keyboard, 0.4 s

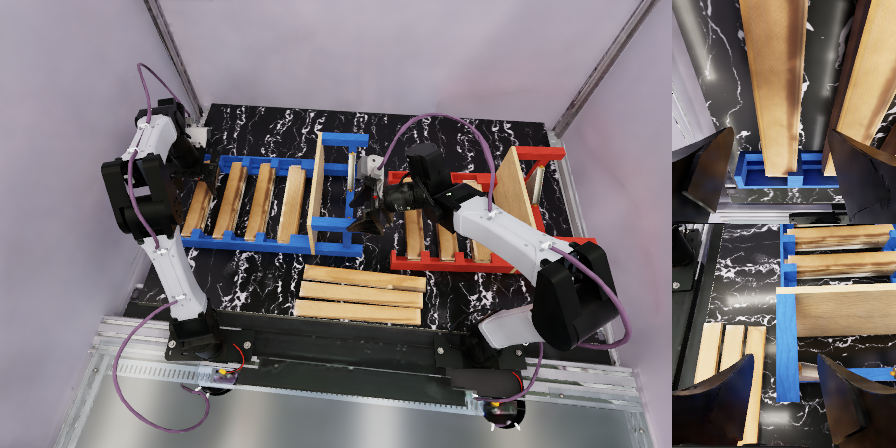R 29 704 438, -93 35 7, 8 1 100, 57. L -385 826 602, 2 99 16, 100 0 -8, 82. Camera 899, -1 86 51, 100 1 0

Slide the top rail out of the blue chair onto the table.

R> a1 f17 w1 x1 L> f17 w1 x1
